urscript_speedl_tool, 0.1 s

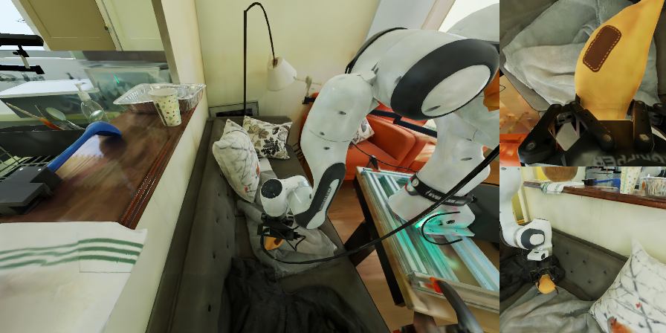R 157 692 421, 23 95 21, -96 18 24, 65. Camera 992, 2 62 78, 100 -3 0

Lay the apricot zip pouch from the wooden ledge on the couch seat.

speedl(in_tool([0.015, 0.000, 0.073, 0.00, 0.00, 0.00]), a=5)
rq_move(182)
